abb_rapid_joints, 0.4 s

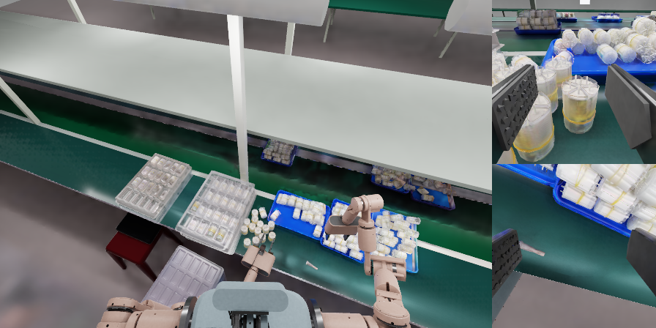R joints -54 65 89 -104 31 139 9, 417 -422 187, -1 -1 -100, -1 -100 1, 82. L joints -88 -106 163 -53 104 52 -112, 448 -89 83, 90 -41 -14, -41 -91 1, 52. Camera -53 -9 1343, 63 3 -77, 2 -100 -3
T_ROB_R: MoveAbsJ [-53.8,64.6,89.4,-103.7,31.0,138.6,9.1], vmax, fine, tool0;
T_ROB_R: g_MoveTo 82.0;
T_ROB_L: MoveAbsJ [-87.7,-105.5,163.2,-53.4,103.9,51.8,-112.4], vmax, fine, tool0;
T_ROB_L: g_MoveTo 51.9;

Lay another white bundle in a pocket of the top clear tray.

T_ROB_L: MoveAbsJ [-86.7,-105.4,163.4,-52.2,105.7,49.5,-113.2], vmax, fine, tool0;
T_ROB_L: g_MoveTo 51.5;
